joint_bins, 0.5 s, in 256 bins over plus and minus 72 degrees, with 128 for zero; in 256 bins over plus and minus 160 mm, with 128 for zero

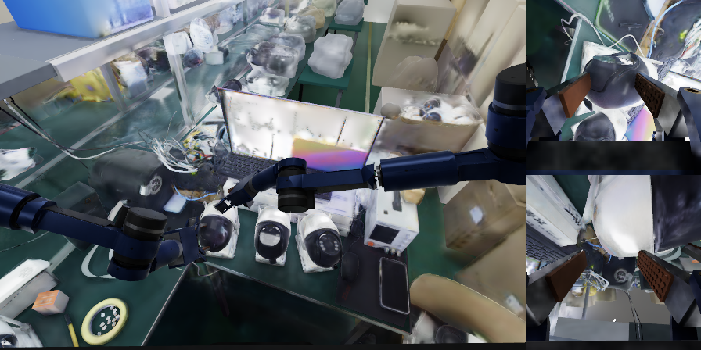R joints -12 85 -68 -122 -30 36, 529 115 193, 35 57 -75, -85 52 0, 63. L joints 24 58 -113 159 -70 -31, 417 164 157, 63 -16 -76, 77 20 60, 58. Torso joints 168. Base. Camera 22 -2 803, 71 -1 -70, -1 -100 0

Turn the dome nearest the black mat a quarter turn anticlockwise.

128 128 128 128 128 128 209 128 125 127 125 132 123 255 128 128 128 128
